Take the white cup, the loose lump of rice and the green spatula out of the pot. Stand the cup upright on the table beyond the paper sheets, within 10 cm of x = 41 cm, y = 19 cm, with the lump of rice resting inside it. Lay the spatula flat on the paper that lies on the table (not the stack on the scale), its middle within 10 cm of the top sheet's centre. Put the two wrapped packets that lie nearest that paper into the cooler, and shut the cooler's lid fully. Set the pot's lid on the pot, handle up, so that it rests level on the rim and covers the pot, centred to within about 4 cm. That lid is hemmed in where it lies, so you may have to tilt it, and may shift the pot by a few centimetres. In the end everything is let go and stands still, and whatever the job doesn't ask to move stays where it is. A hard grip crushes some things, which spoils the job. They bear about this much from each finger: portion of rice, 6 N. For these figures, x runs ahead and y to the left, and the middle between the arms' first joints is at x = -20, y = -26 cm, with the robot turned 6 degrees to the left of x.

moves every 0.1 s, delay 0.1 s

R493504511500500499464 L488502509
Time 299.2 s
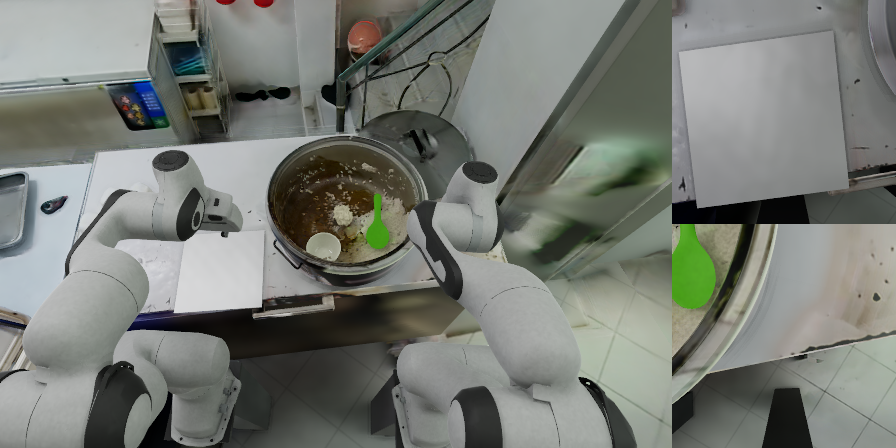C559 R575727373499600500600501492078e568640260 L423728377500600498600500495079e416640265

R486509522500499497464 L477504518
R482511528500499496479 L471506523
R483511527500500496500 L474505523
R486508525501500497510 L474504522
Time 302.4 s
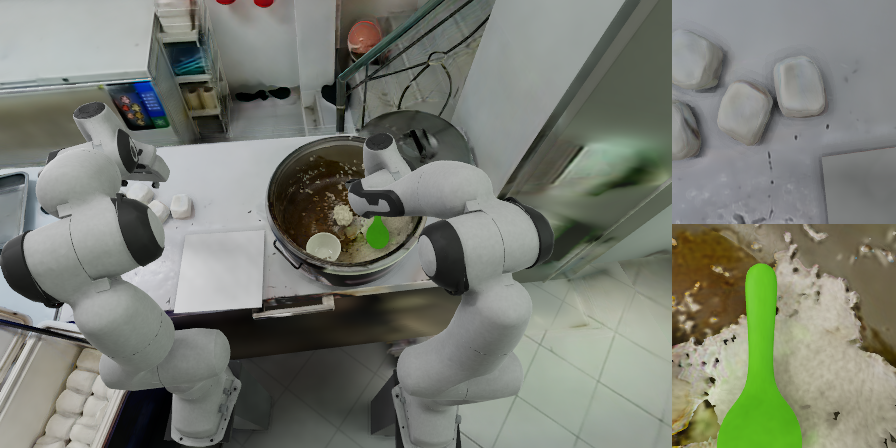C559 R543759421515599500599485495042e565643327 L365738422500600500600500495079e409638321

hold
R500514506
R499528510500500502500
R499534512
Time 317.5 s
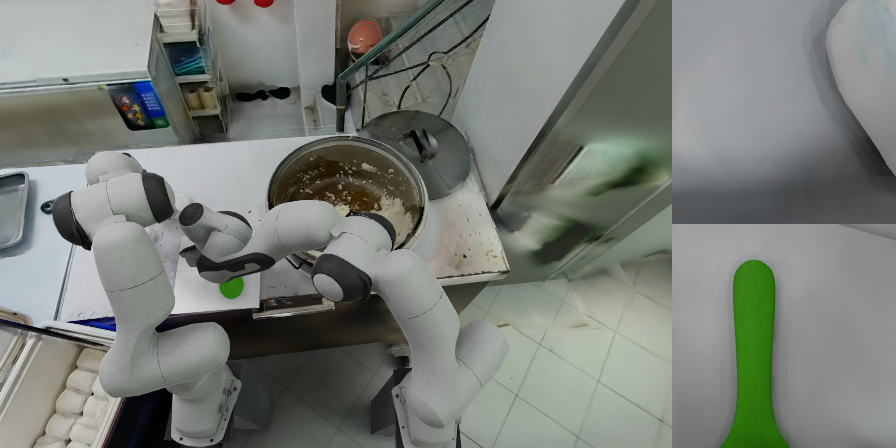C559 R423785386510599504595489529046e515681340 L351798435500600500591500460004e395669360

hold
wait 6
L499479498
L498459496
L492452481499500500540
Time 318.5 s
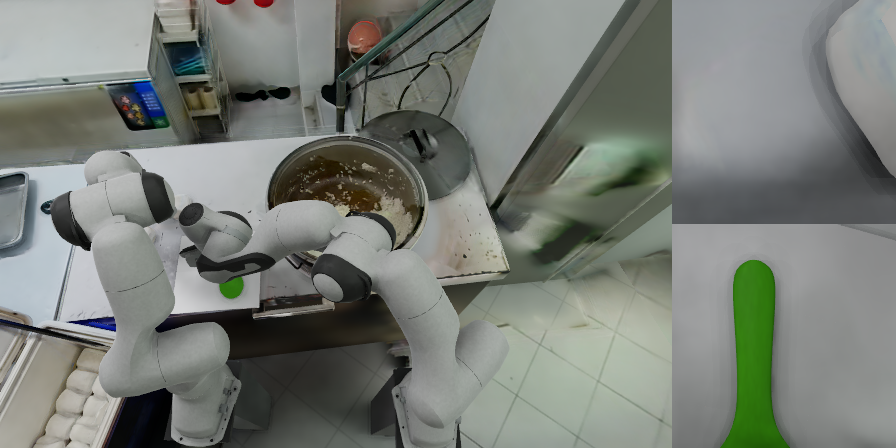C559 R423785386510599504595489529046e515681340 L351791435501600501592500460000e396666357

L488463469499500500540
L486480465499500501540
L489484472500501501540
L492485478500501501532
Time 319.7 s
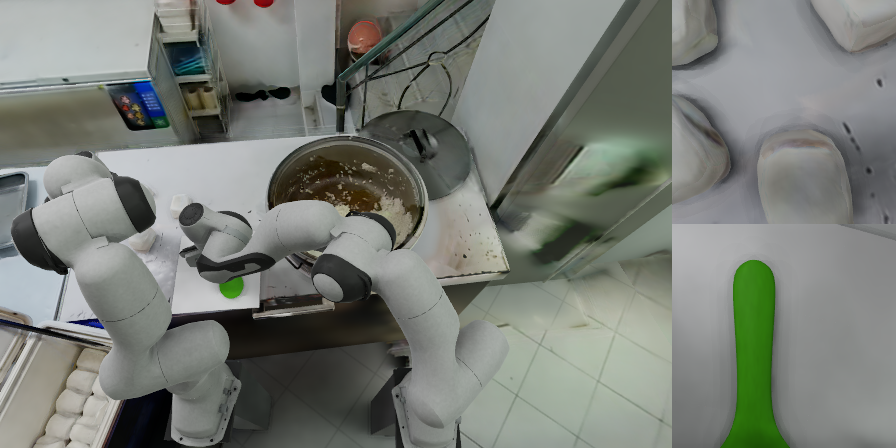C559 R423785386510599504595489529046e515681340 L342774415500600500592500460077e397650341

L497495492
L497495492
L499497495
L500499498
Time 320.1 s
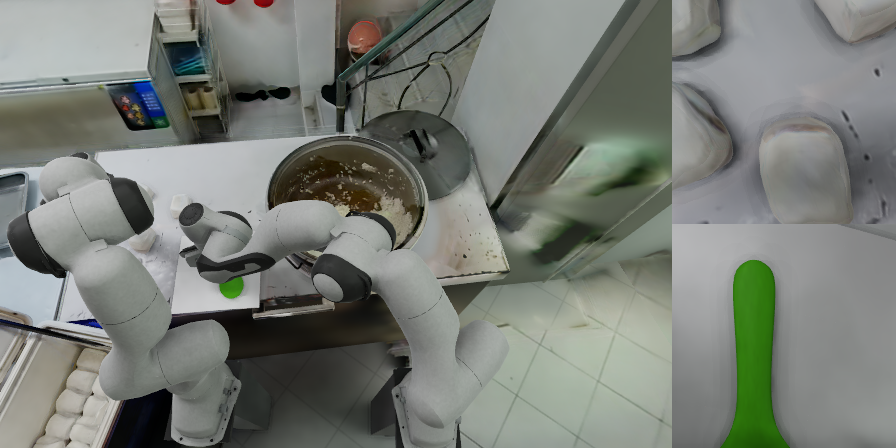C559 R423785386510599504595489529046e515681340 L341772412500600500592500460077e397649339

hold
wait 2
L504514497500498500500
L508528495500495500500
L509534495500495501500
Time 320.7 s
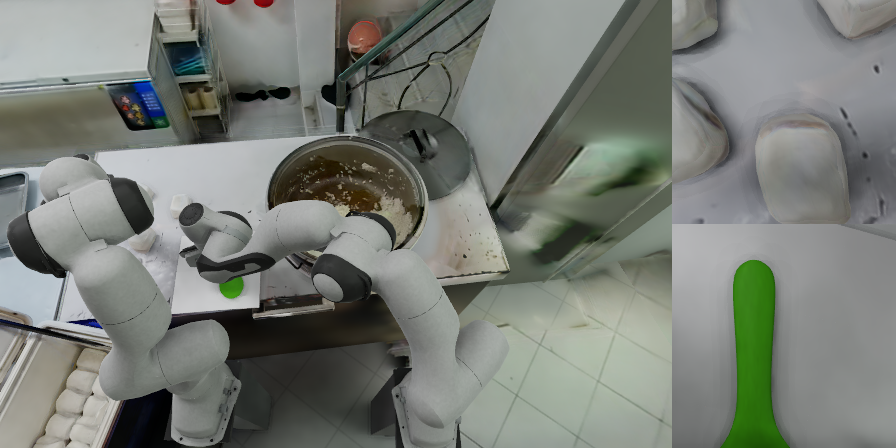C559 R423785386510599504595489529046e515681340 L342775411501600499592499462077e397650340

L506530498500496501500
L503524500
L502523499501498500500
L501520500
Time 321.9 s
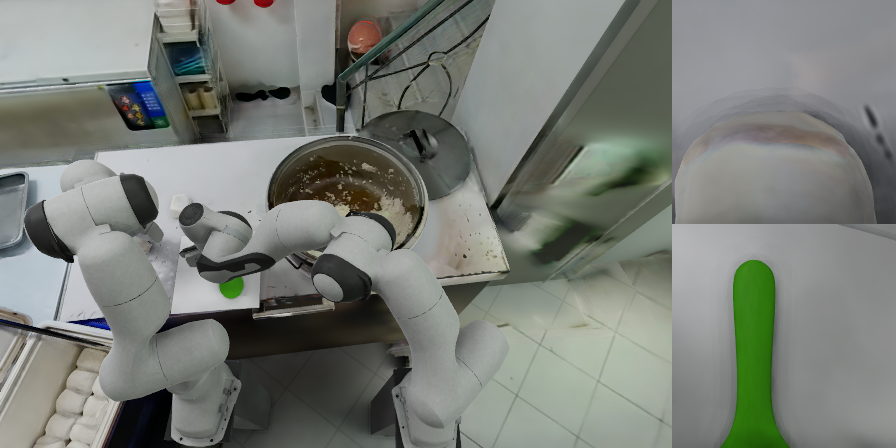C559 R423785386510599504595489529046e515681340 L345796410499600499594500467077e393659350

L500506501
L500503501
hold
L500500500500499499495
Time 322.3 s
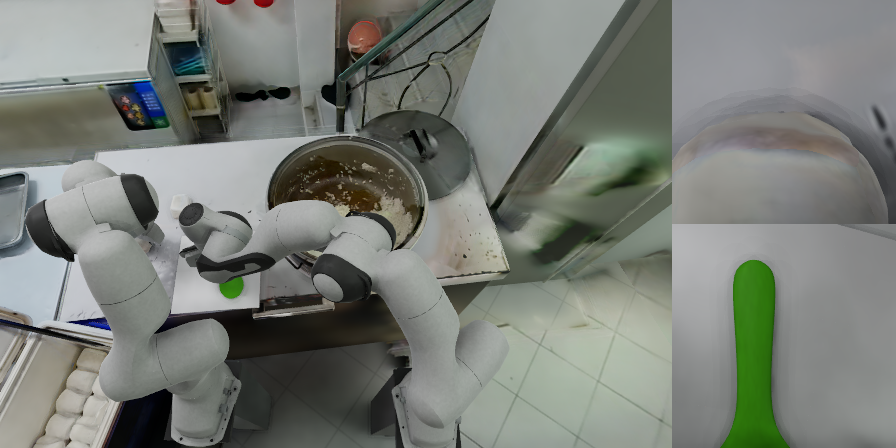C559 R423785386510599504595489529046e515681340 L345798410499600499594500467077e392660351

L500500500500499499495
L499500500500500500491
L500500500500500500491
L500501500500500500491
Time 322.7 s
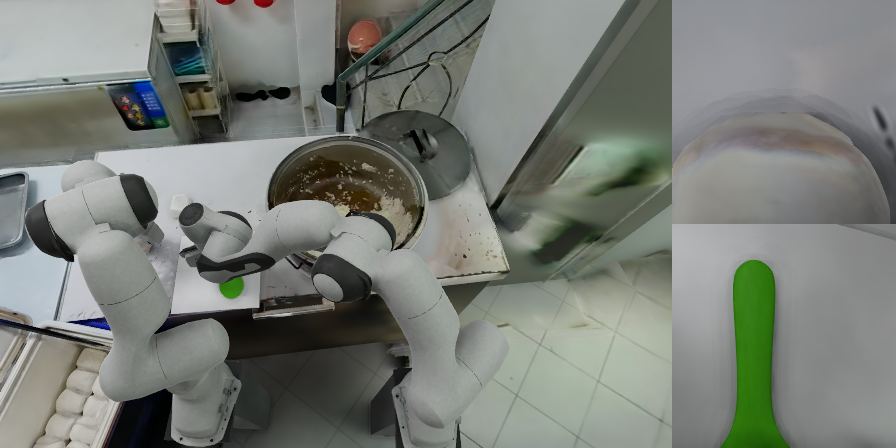C559 R423785386510599504595489529046e515681340 L345798410500600500595500468065e392660351

L500500500500500500491
L500500500500500500491
L500500500500500500495
L500500500500500500495
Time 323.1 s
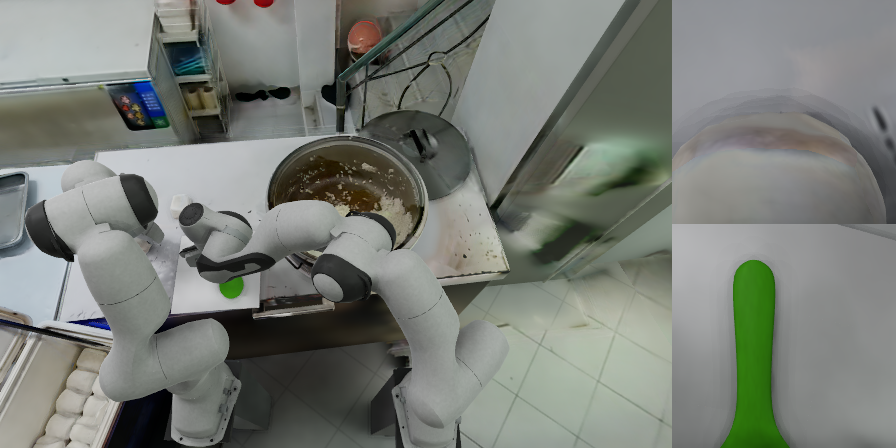C559 R423785386510599504595489529046e515680340 L345798410500600500595500468060e392660351

L500500500500500500495
L500500500500500500506
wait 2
R507494490 L500485499
R514488480 L500470498
R518484474 L500459496500499500500
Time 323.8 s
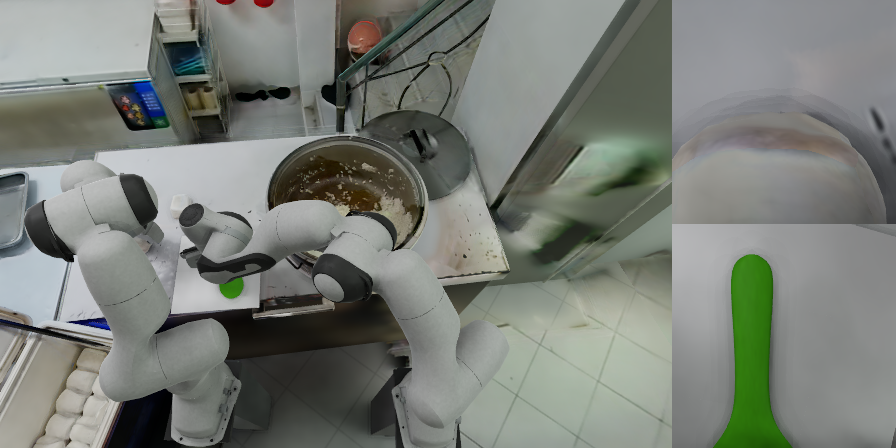C559 R424784384510599504595489529046e516678339 L345795410500600500595500468060e393659350

R512490483 L500472496
R516487481 L498478482499492500500
R523479473 L496473469499486500500
R527468474 L496472463500486500500
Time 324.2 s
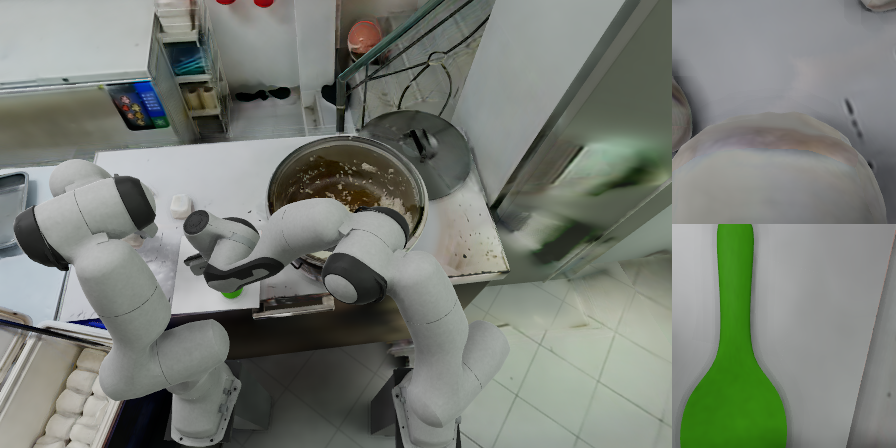C559 R431778375510599504595489529046e522668335 L344783406500600499597499476060e396652342

R522467485 L498482468500487501500
R518473495 L499497473499488501500
R512486496 L500498484500493501500
R512481495 L498492482501493500500
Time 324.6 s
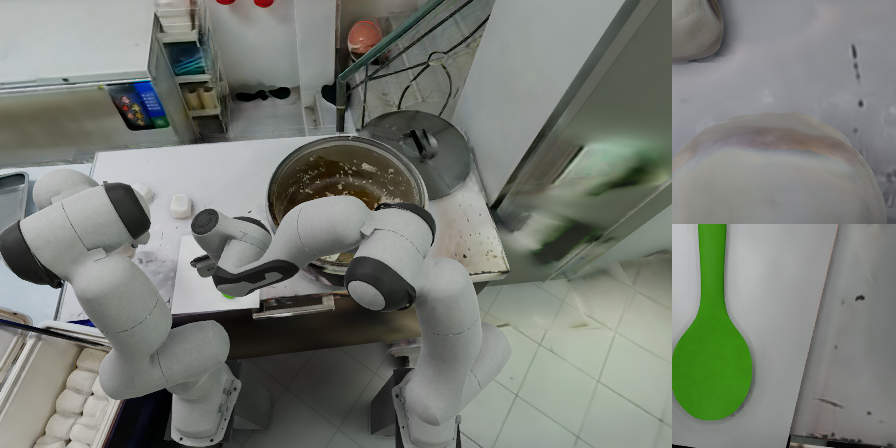C559 R440765370510599505595489529046e531655328 L343778393500600499600500494060e399645333

R514476497 L497492477500490500500
R520468499 L497493470500488500500
R514478498 L498494482500493501500
R514484497 L499494483500493501500
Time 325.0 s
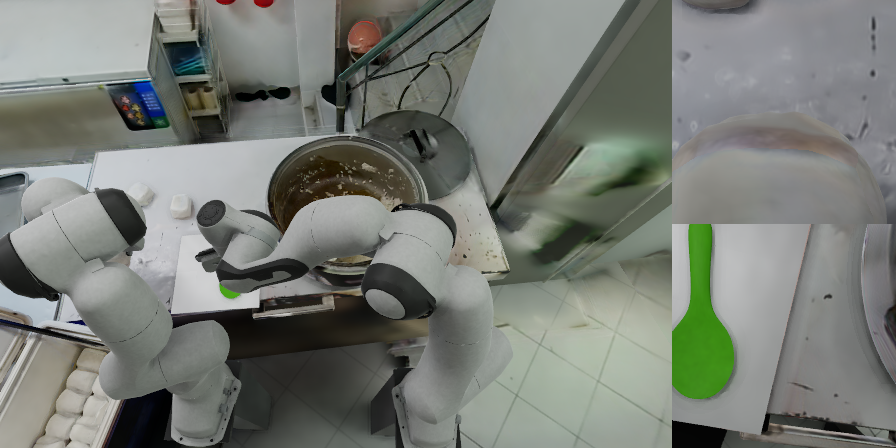C559 R446755369510599505595489529046e537648322 L342775384500600500600500508060e400642326

R519483498 L497495478500489500500
R527473500 L497492469500488500500
R518480498500501500500 L498493480500493500500
R518489497 L498494482500493501500
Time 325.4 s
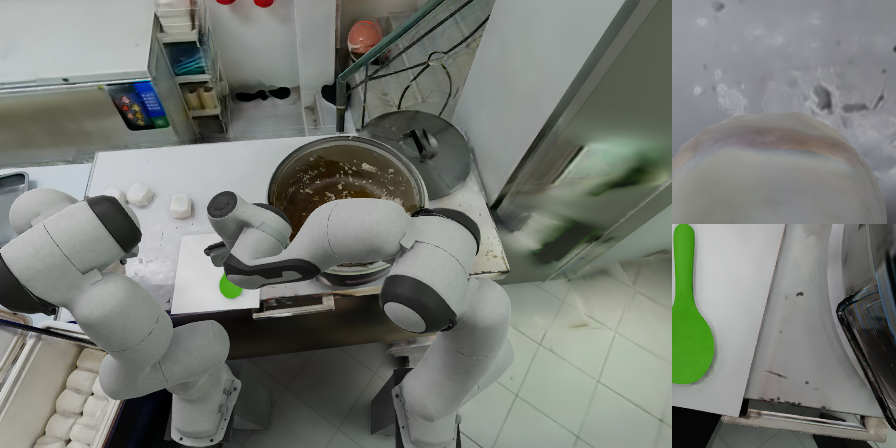C559 R454746369510599505595489528046e544643316 L341773374500600500597500522060e400639320

R524492500499502500500 L497495476500488500500
R531484502 L496493467500488500500
R531485500500501501500 L496491466500488500500
R532493499500502501500 L496493467500487500500
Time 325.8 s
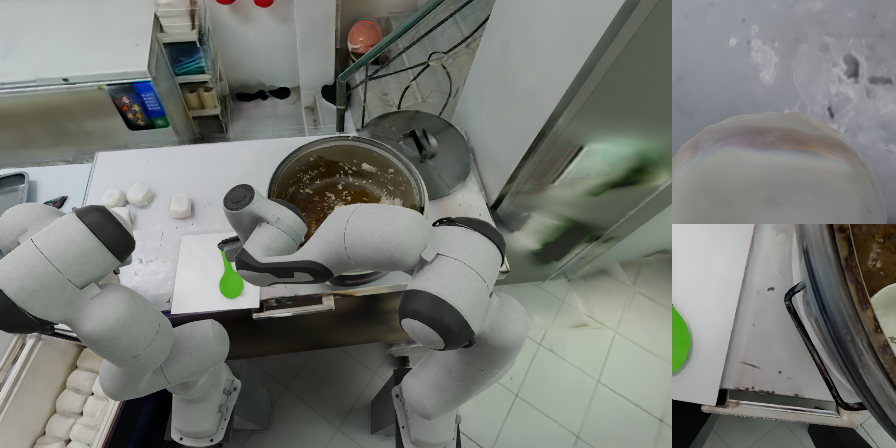C559 R465740369509599504596490526046e551638307 L339771362501600500592500540060e401637311

R533497501500502501500 L497494467500488500500
R533495502500502502500 L496494466500489500500
R532495500500502501500 L496494467500489500500
R533497502500502501500 L495495467499490500500
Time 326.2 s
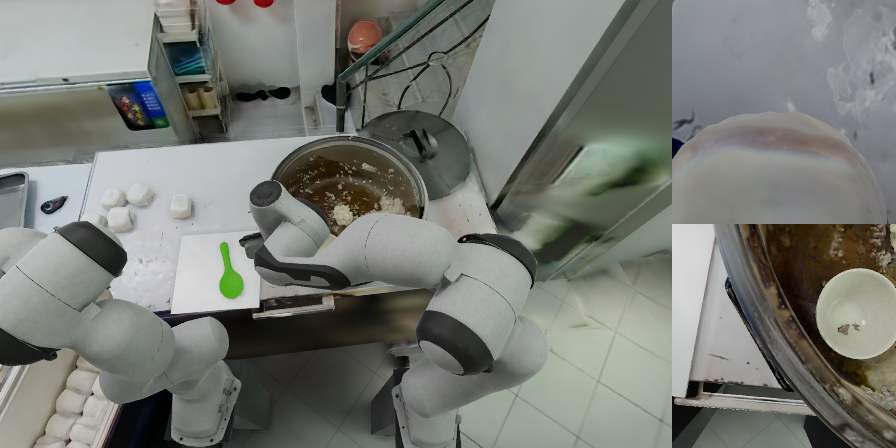C559 R477738370508600503597491522046e556636299 L337769350501600499584500554060e403636303

R533497502500502501500 L495495466500490500500
R533497501499502501500 L495495466500490500500
R533496501500502501500 L495495467500490499500
R533496501500502501500 L495496467499491499500
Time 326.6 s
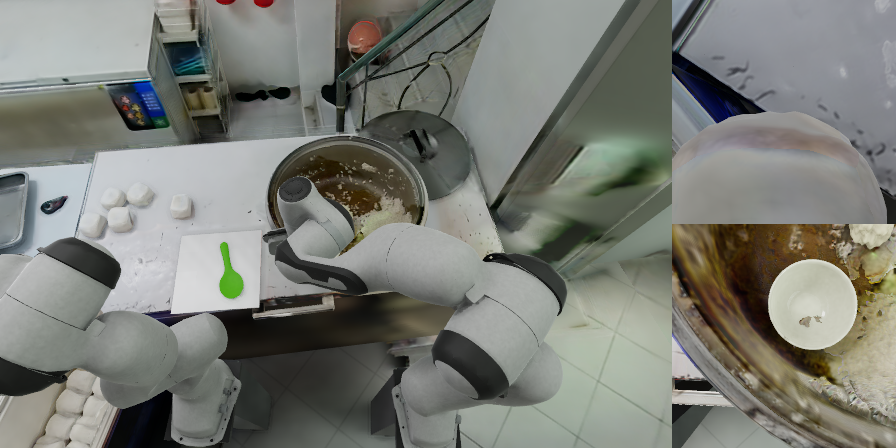C559 R492737371507600503598492519046e562634290 L335768335501600499574499567060e405635294

R533496501500502501500 L495496467499491499500
R532497502500502501500 L495497467499491500500
R533497502500503500500 L495498467500492500500
R533496501500503500500 L494498467500493499500
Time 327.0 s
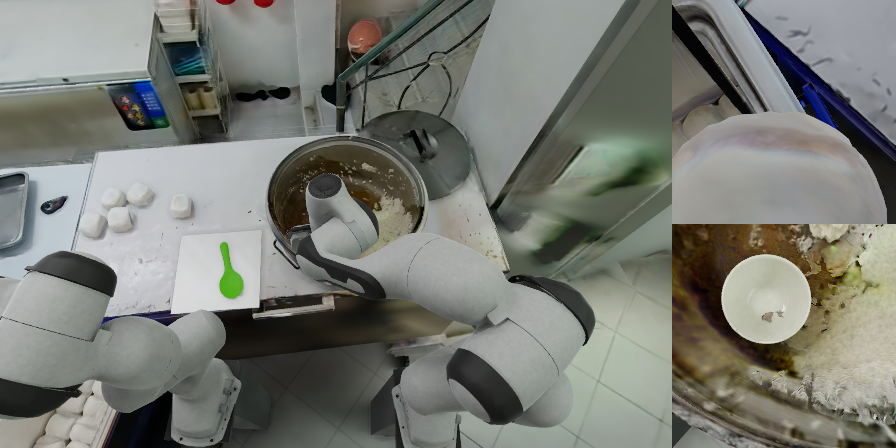C559 R505735372506600502599494515046e567634282 L333767322503600498564500576060e408635289

R533496501499502501500 L494499467500493499500
R533495501499502501500 L493498467499493499500
R534496502500502501500 L493498466499493499500
R533496502500502500500 L493499467499494499500
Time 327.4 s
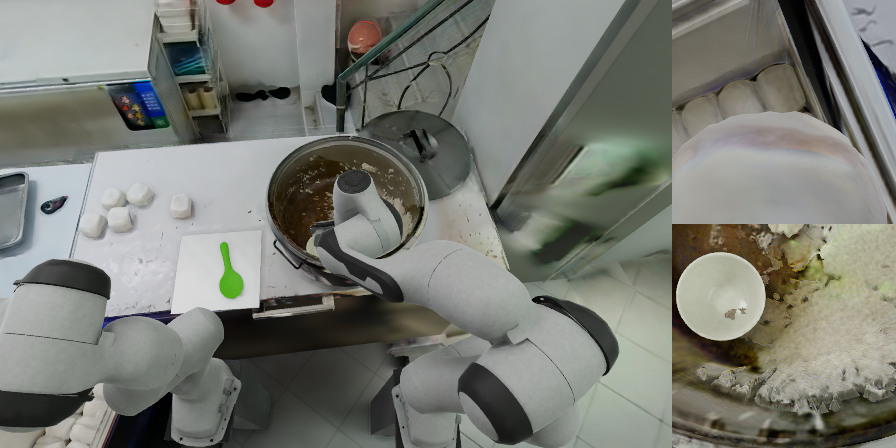C559 R519733372504600501599495511046e571635275 L330766308504600498555499583060e409635286

R533496501500502500500 L493499467500494499500
R534496502500502500500 L494500467499494499500
R534496502500502500500 L493499467499494499500
R534496501500502500500 L493499467499493499500
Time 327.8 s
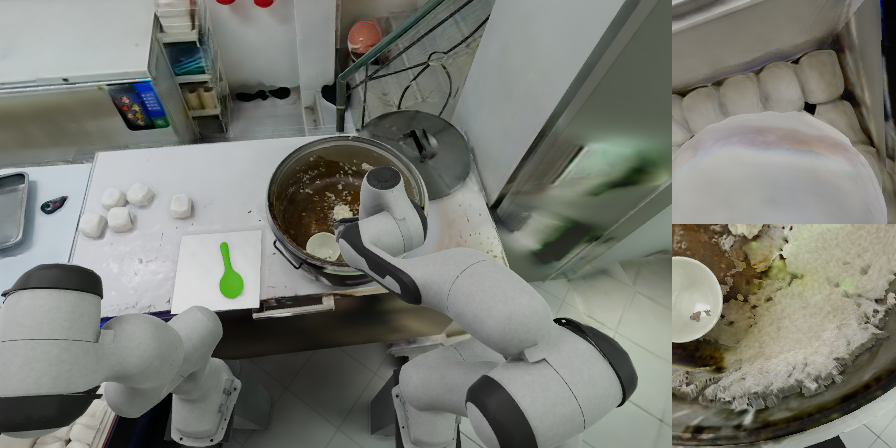C559 R533732373503600501600497507046e574637269 L327766293505600498547499588060e409635284

R534496502500502500500 L493500466500493499500
R534496502500502500500 L493500467500494499500
R535496502500502500500 L492500467500494499500
R534496502500502500500 L492500468500493499500
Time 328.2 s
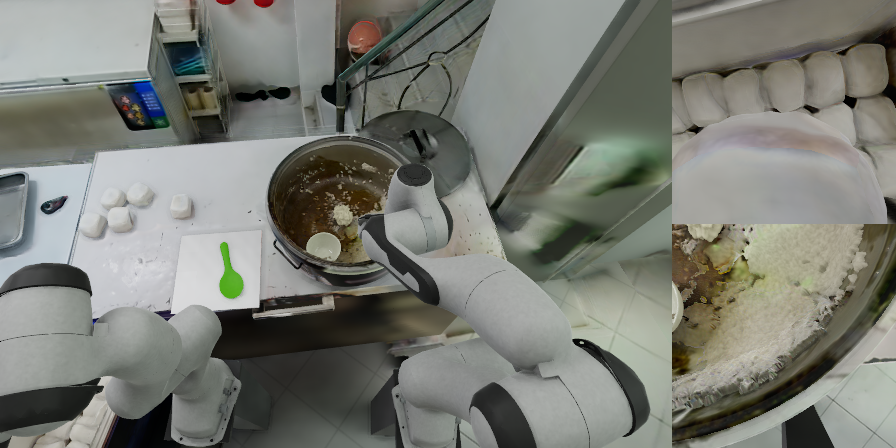C559 R547730374502600501600498503046e575638264 L324766279507600498537500593060e406635285

R534496502499502500500 L493501468500493499500
R534496502499502500500 L494506468500494498500
R534495502500502499500 L493510469500494498500
R534495502500502499500 L492512470499494499500
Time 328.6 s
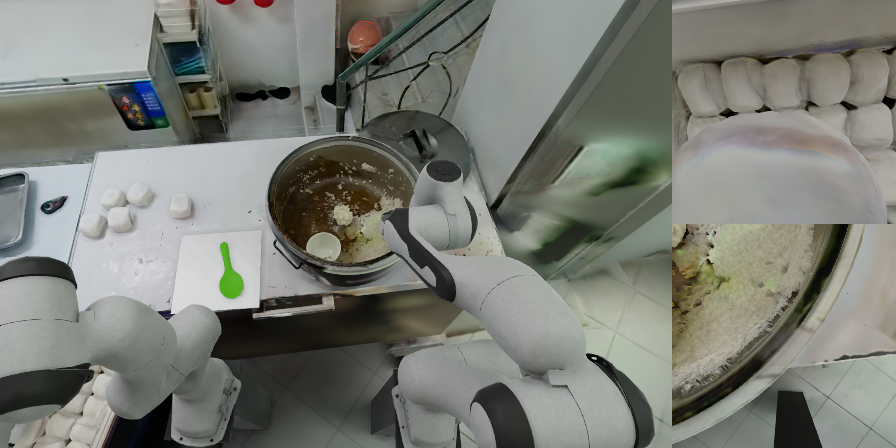C559 R561728375501600500600499500046e576639262 L322768265509600498528500596060e399637289

R534496501500502500500 L492519477499495500500
R535496502499502500500 L495526480500496500500
R534495502499502500500 L495529482500496500500
R519497502 L495530489
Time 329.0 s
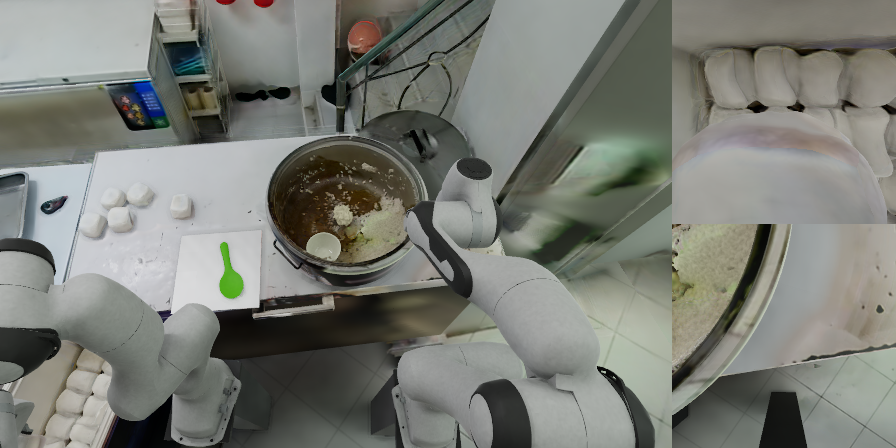C559 R575727376500600500600500496046e575640261 L320777255510599497520501598060e383642299

R504499502 L496530495
R498501501 L498533496501499500500
L498534498
L496534500
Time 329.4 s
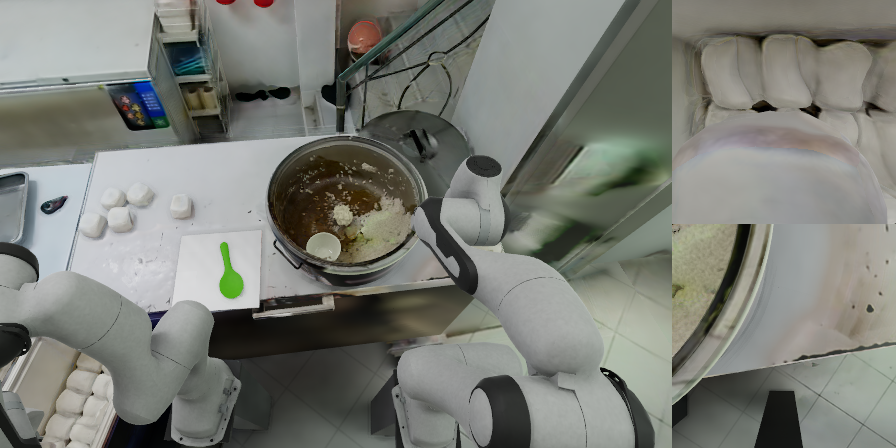C559 R578726376499600500600501496046e575639261 L320790253511599497518501598060e369650302

L498533500
L498534499
L497533499
L497530500
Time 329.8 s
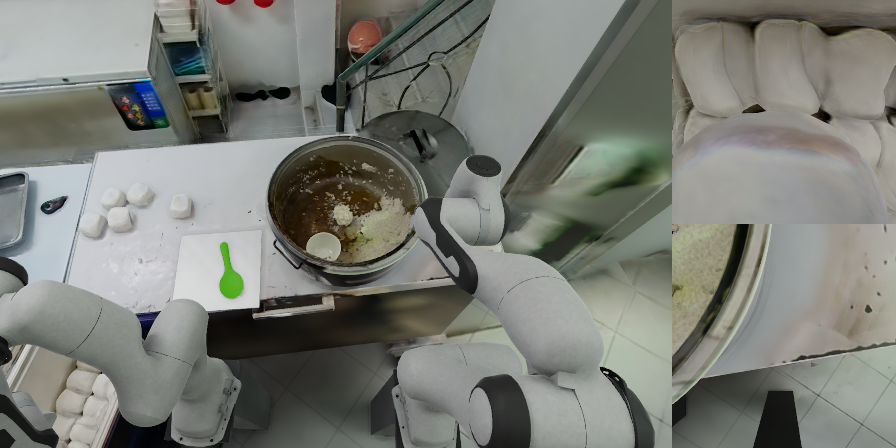C559 R578726376500600500600500496046e575639261 L319804253511599498518500598060e359660300

L498518500
L498513500
L498513500
L499517499
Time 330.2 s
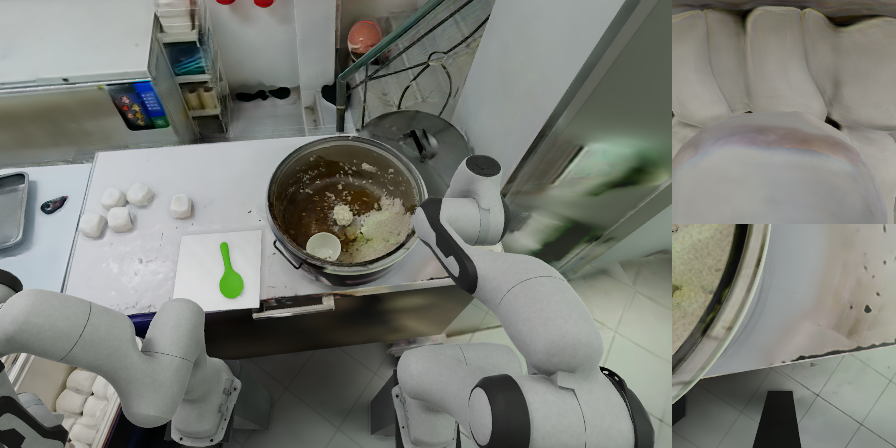C559 R578726376500600500600500495046e575639261 L319814253511599498518500598060e352667297

L499514499
L498508500
L499506499
L499506499
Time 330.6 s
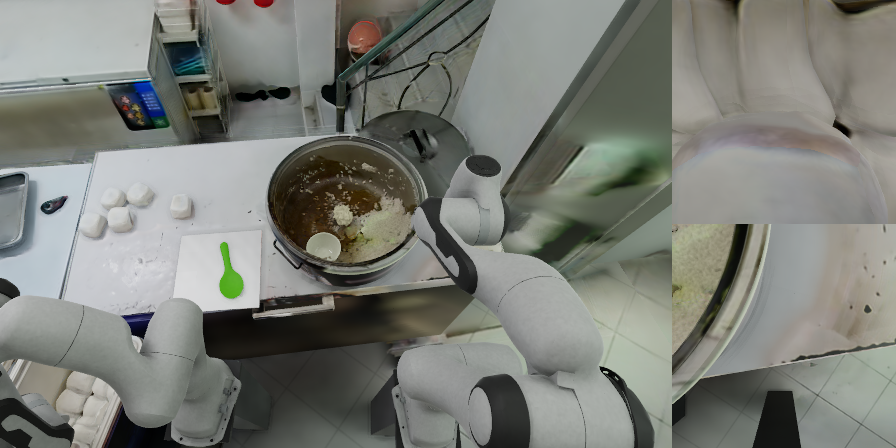C559 R578726376500600500600500495046e575639261 L319819253511599498518500598060e350671295

L499507499
L498506500
L498505500
L499502500
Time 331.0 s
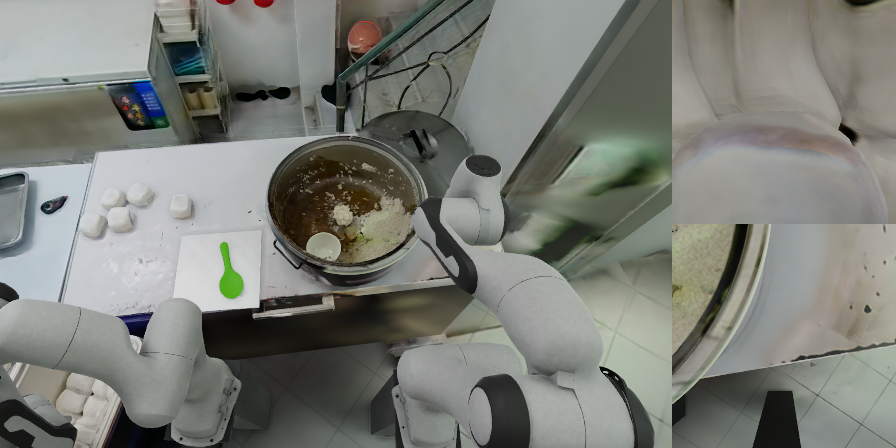C559 R578726376500600500600500495046e575639261 L319821253511599498518500598060e348673295

hold
hold
hold
L499499499500500500519
L499499499500500500519
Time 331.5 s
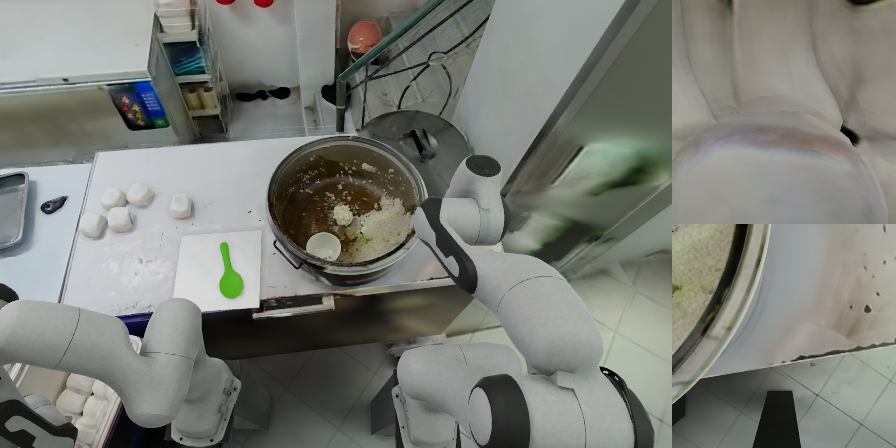C559 R578726376500600500600500495046e575639261 L319822253511599498518500598065e348673294

L499500500500500500513
L500500500
hold
hold
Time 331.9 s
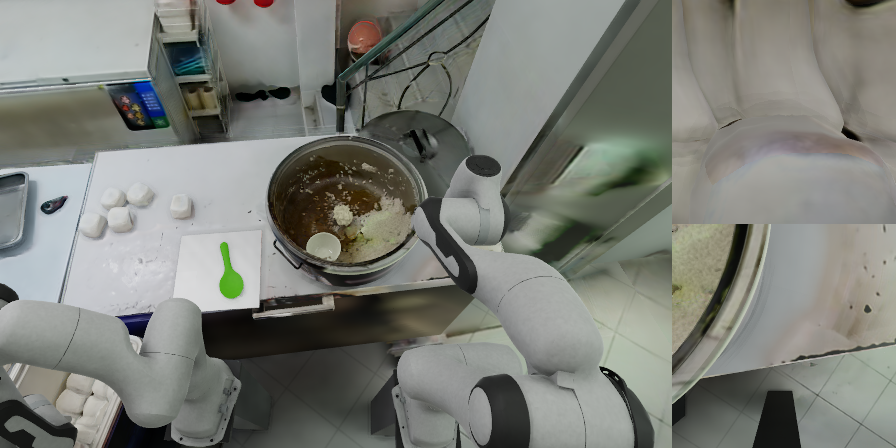C559 R578726376500600500600500495046e575639261 L319822253511599498518500598078e348673294

hold
hold
L500476500
L500452500
L501435502
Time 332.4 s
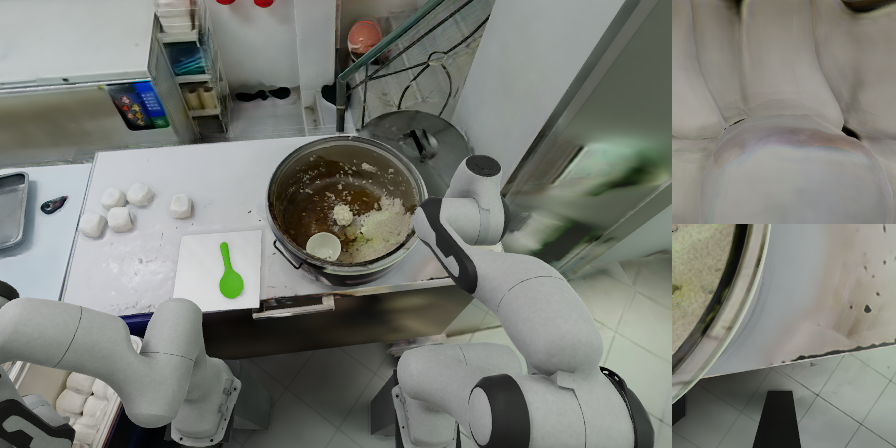C559 R578726376500600500600500495046e575639261 L318816252510599498518500598078e351670296

L503439502
L504446501
L503444503
L505445513500502500500
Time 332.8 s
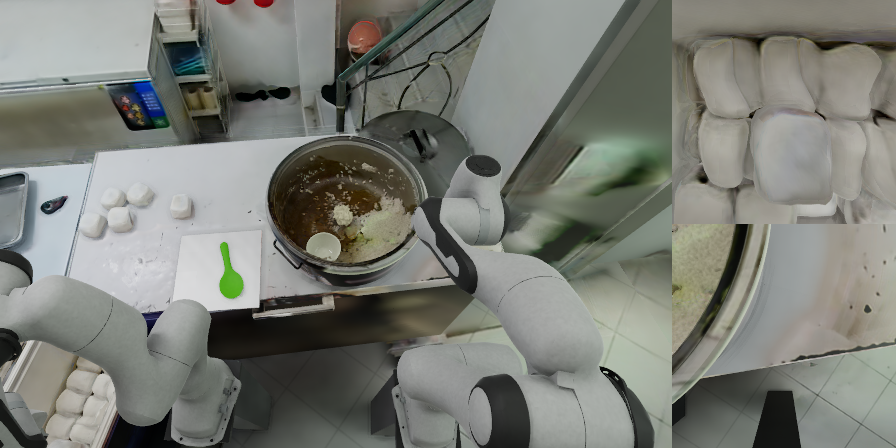C559 R578726376500600500600500495046e575639261 L318791253510599498518500598078e368651301

L507448521500503500500
L509465530500503500500
L509478531500504501500
L508487528499504501500
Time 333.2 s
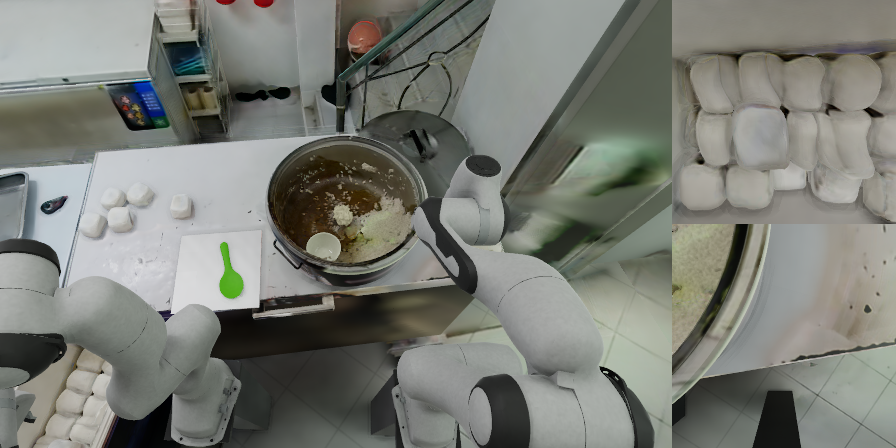C559 R578726376500600500600500495046e575639261 L321772264509600499524499597078e391639296

L507492530499504501500
L507495532500504501500
L507498533500504501500
L507499534500504502500
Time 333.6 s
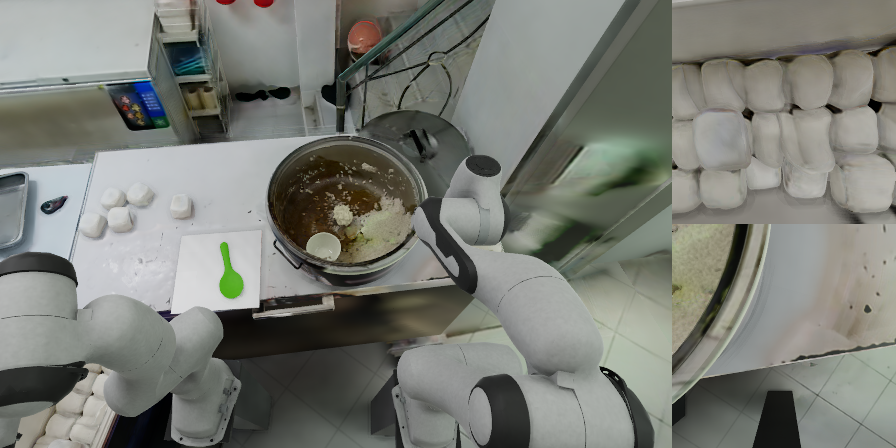C559 R578726376500600500600500495046e575639261 L324770275508600498529499596078e401636289

L507499533500504502500
L507500533500504502500
L506499533500504501500
L506499534500505501500
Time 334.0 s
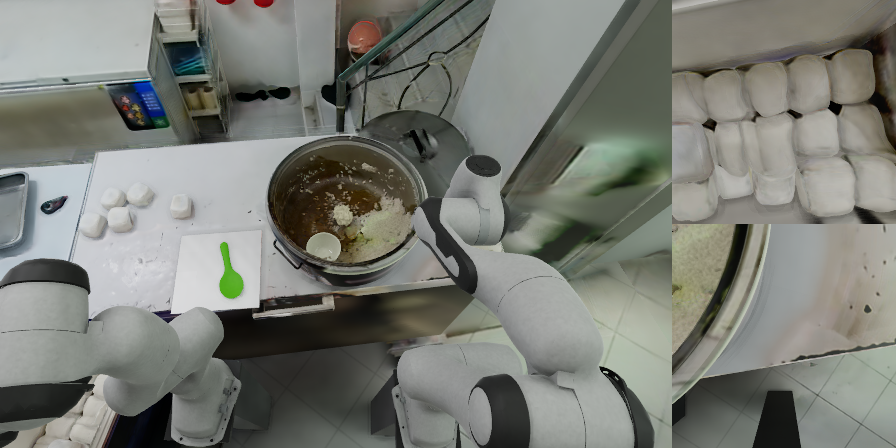C559 R578726376500600500600500495046e575639261 L326769289506600498536499593078e405636286

L507499534500505501500
L507499534501504502500
L507499534501504502500
L507500533500504502500
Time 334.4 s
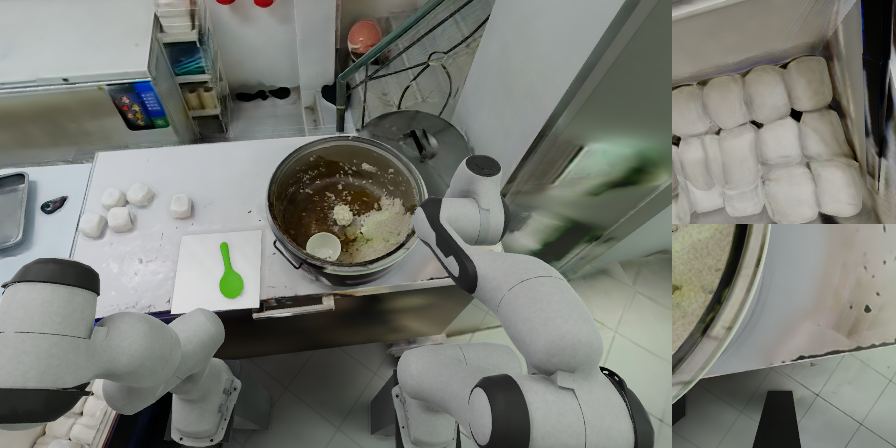C559 R578726376500600500600500495046e575639261 L330769305505600499543499590078e406635287

L507500533500504501500
L507500534500504501500
L507500533501504501500
L507500534501505502500
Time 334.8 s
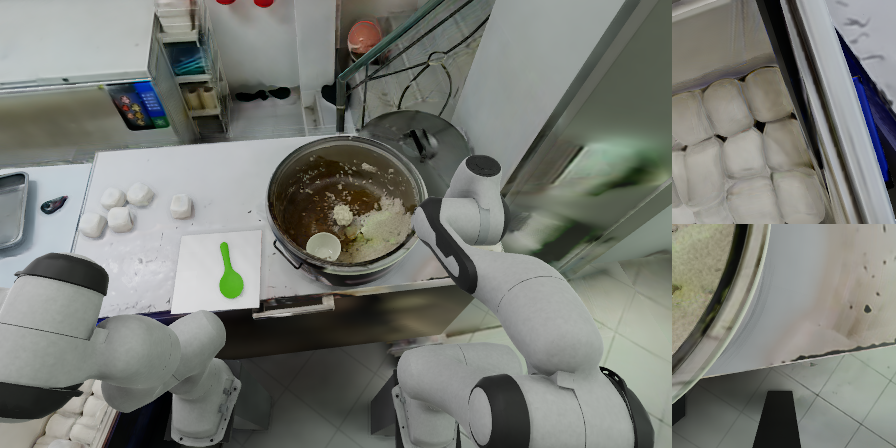C559 R578726376500600500600500495046e575639261 L332769318503600499548500587078e406635289

L508501534501505501500
L508501533500505501500
L508501534500505501500
L508501533500505501500
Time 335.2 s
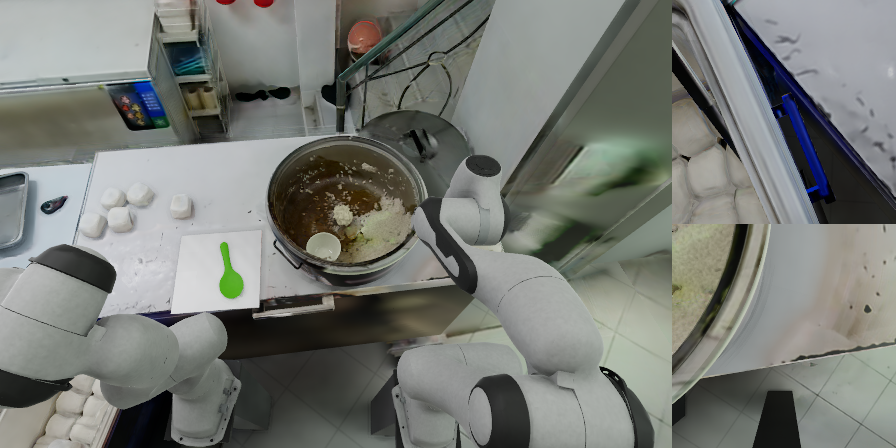C559 R578726376500600500600500495046e575639261 L336769332502600499556500583078e405635293

L509502533501505501500
L508502533500506501500
L509502534500506501500
L509501534500506500500
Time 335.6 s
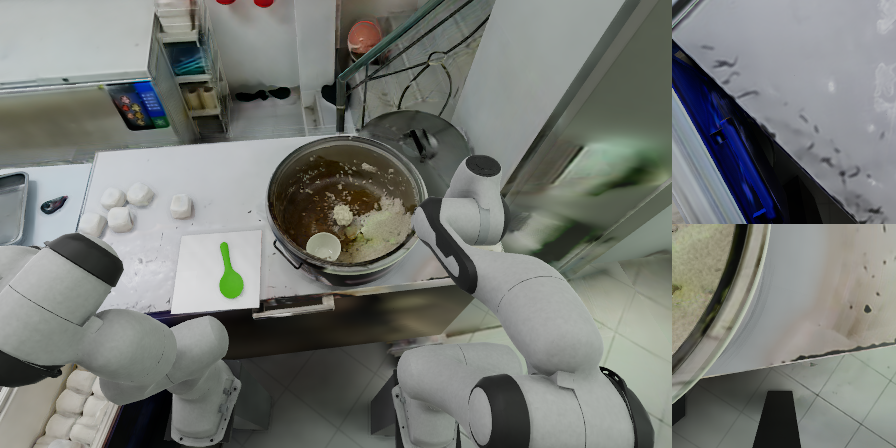C559 R578726376500600500600500495046e575639261 L340770345501600499563500578078e404635298

L510502533501506500500
L510502532501506500500
L511502532500506501500
L511502533500507501500
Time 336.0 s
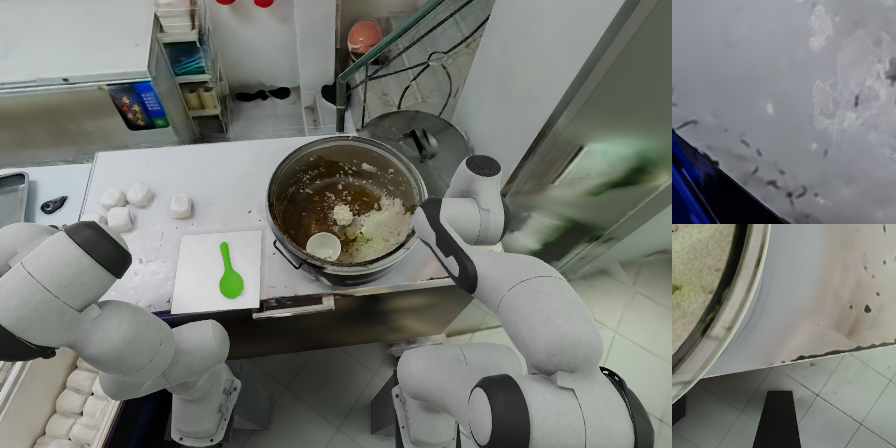C559 R578726376500600500600500495046e575639261 L345770359501600500570500571078e404636306

L511503533500507500500
L511503532500507500500
L511503532500507500500
L512502533500508500500
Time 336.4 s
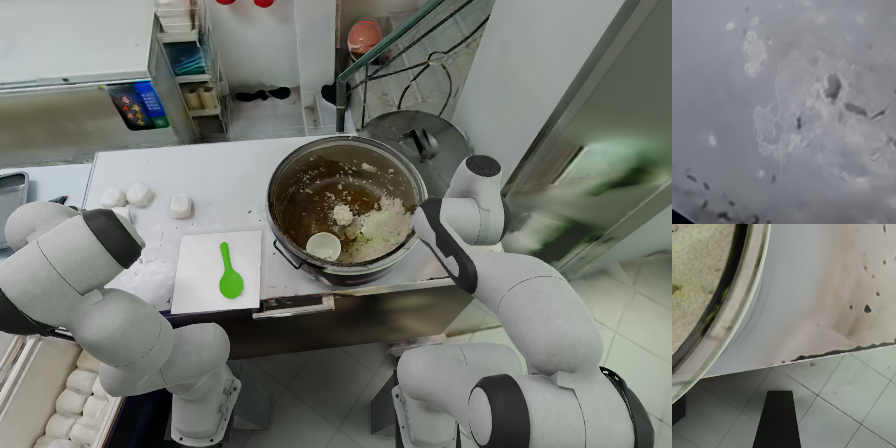C559 R578726376500600500600500495046e575639261 L350771372500600499578500563078e404637313

L512503532500508500500
L512504533500507500500
L513504533500507500500
L513503532500507500500
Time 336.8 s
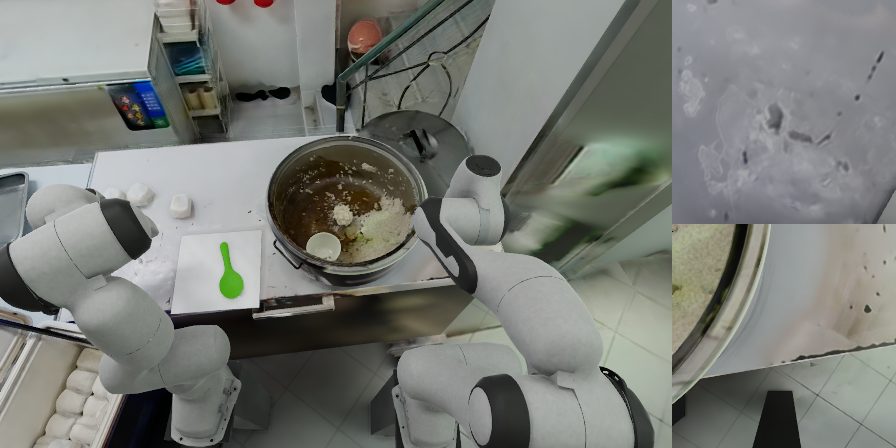C559 R578726376500600500600500495046e575639261 L355772386500600499585501553078e405639321

L513503532500508500500
L512503532500508499500
L512503532500507499500
L512503532500507500500
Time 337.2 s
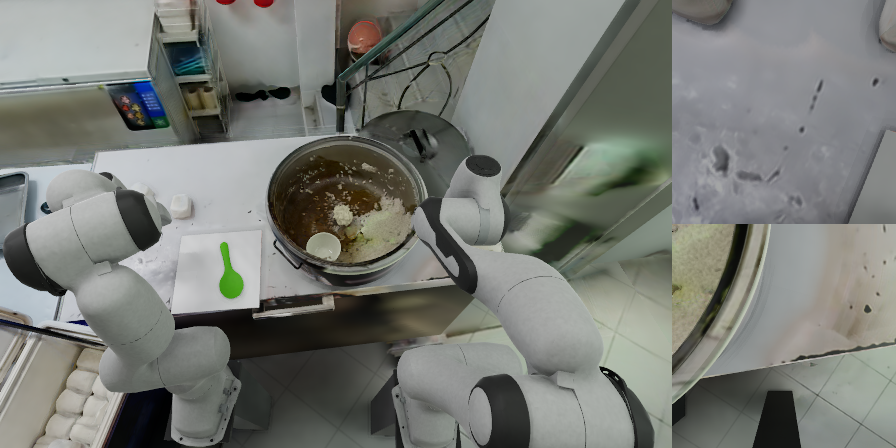C559 R578726376500600500600500495046e575639261 L361773401500600499591500542078e406642330

L513503532500508500500
L513503532500508500500
L512503533500507500500
L512504532500507500500
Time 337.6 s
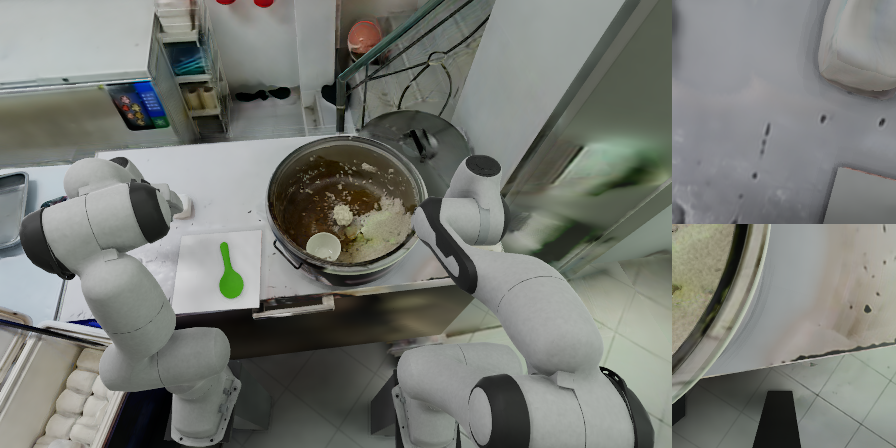C559 R578726376500600500600500495046e575639261 L367774414499600500595501531078e407645337

L512504530500507499500
L507502519500504499500
L505501514500503500500
L505501513500504500500
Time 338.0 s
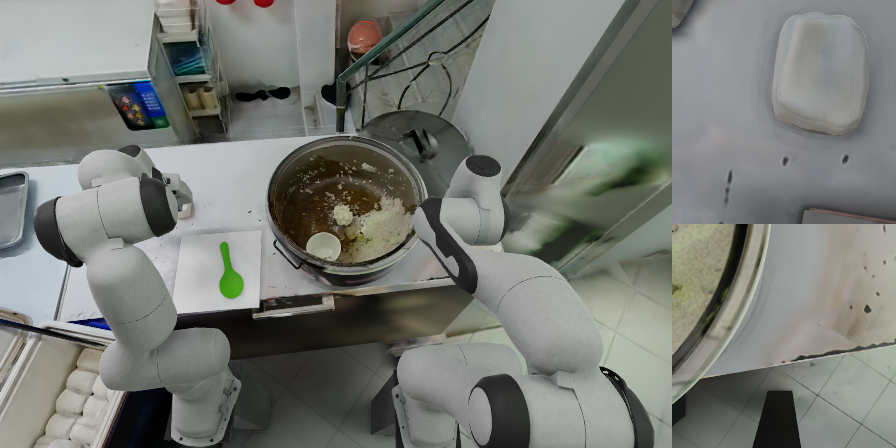C559 R578726376500600500600500495046e575639261 L370775423500600499597500524078e407649342

L507502516500504500500
L505503514500503500500
L502501510
L503501508500502500500
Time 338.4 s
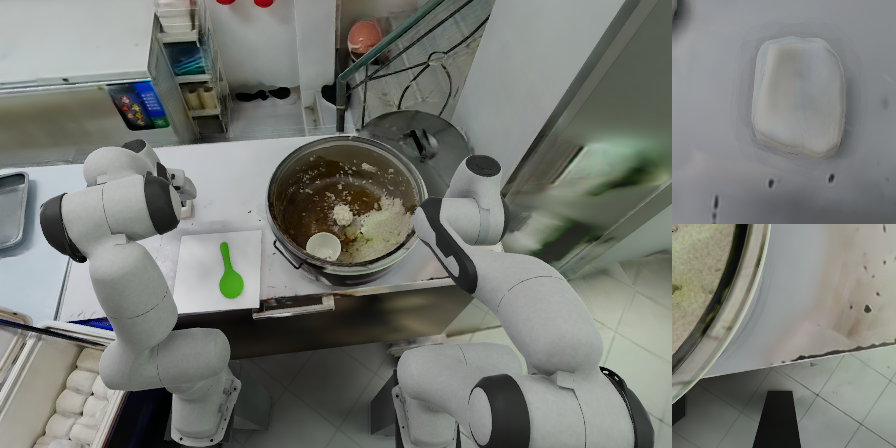C559 R578726376500600500600500495046e575639261 L372776428500600500598500519078e407650344

L503501507
L503502507500502500500
L502501507
L502501507500502500500
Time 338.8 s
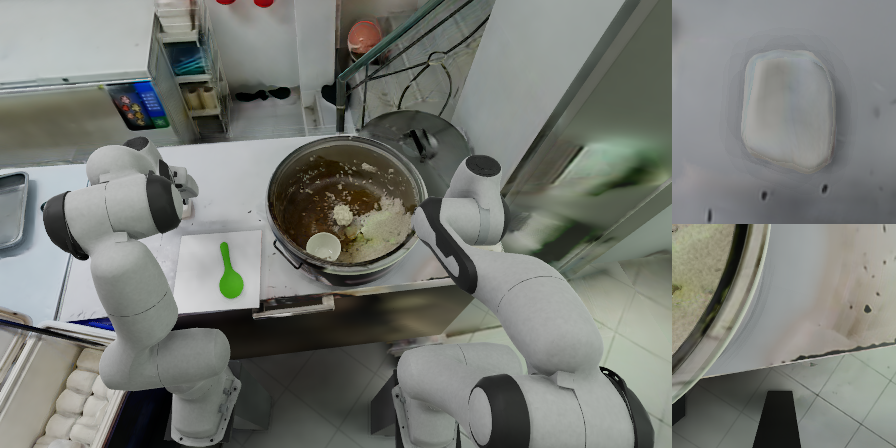C559 R578726376500600500600500495046e575639261 L374776431500600500599500516078e408651346

L501501504
L501501502
hold
hold
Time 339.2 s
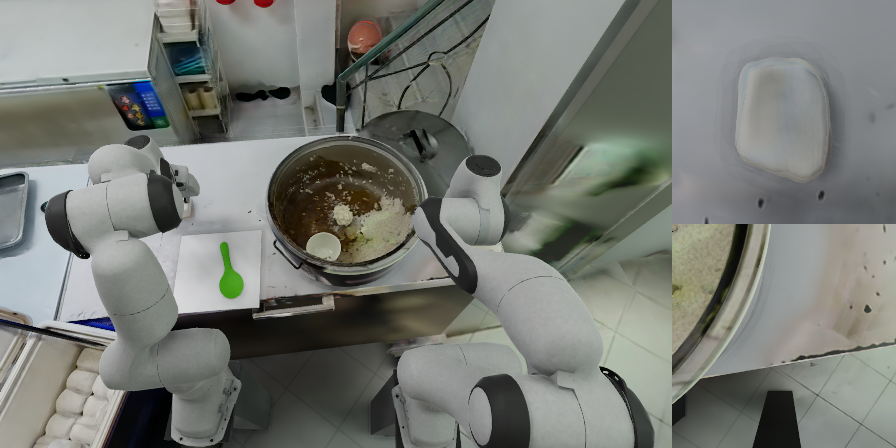C559 R578726376500600500600500495046e575639261 L374776432500600499599500515078e407653347

hold
L498510511500499500500
L496520522
L495524527500498500500
L497525520
L498521512
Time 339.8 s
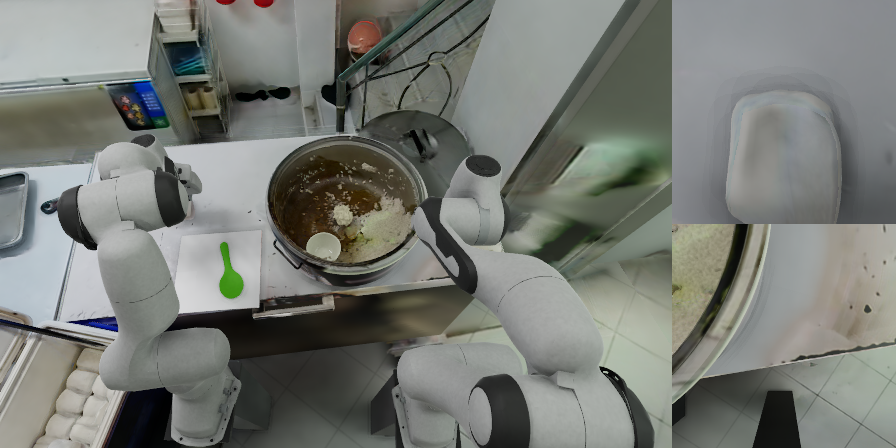C559 R578726376500600500600500495046e575639261 L373784439500600499599501517078e406659354

L498521509
L499518509
L500508506
L500507502
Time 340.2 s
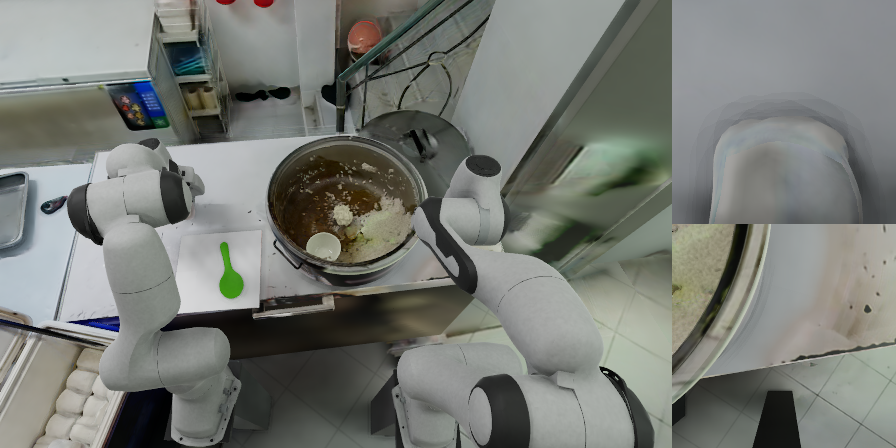C559 R578726376500600500600500495046e575639261 L372791443500600499599501517078e405665359

L499508500
L500511500
L500510501
L500507502
